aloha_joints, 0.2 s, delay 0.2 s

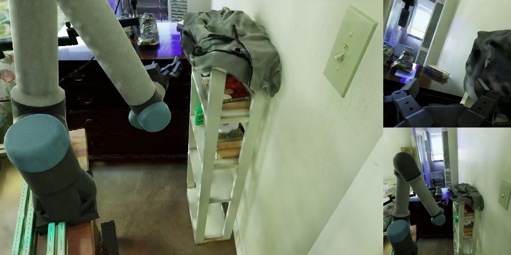R joints -174 -74 144 -83 37 170, 385 370 139, 51 85 14, 78 -52 35, 85. Camera 162 -500 600, 26 71 -66, 94 -35 0
[-3.040, -1.283, 2.512, -1.451, 0.654, 2.964, 1.00]

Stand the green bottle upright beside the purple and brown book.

[-3.179, -0.839, 2.651, -1.884, 0.925, 3.082, 1.00]
